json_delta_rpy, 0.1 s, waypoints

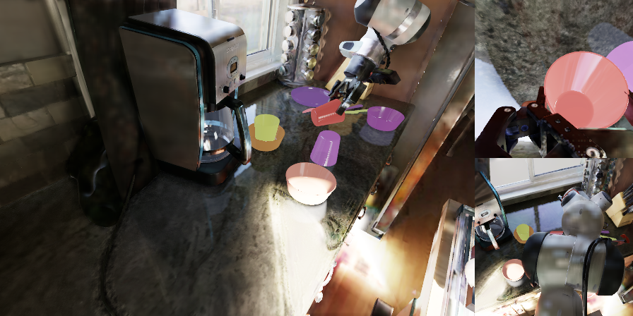R 496 -209 91, 14 53 -84, -69 66 30, 74. Camera 263 537 442, 51 -61 -61, -75 -66 2

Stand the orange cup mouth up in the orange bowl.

{"arm": {"position": {"x": -14.0, "y": 52.7, "z": 55.7}, "rotation": {"roll": -1.1, "pitch": 15.2, "yaw": -10.3}, "grip": 0.39}}
